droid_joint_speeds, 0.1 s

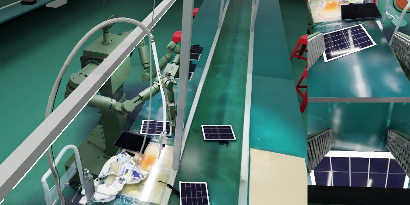R joints 155 -117 27 44 42 -93 -133, 472 -32 6, 11 3 -99, 26 -97 0, 69. L joints -108 -104 90 -123 -63 124 46, 331 128 187, -13 -86 -49, -99 14 0, 83. Camera 865 -1539 1277, -28 78 -56, 94 34 0

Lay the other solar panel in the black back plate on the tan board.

[-0.02, 0.01, 0.00, 0.06, -0.01, -0.03, 0.02, 0.18, 0.00, 0.00, 0.00, 0.00, 0.00, 0.00, 0.00, 0.00]
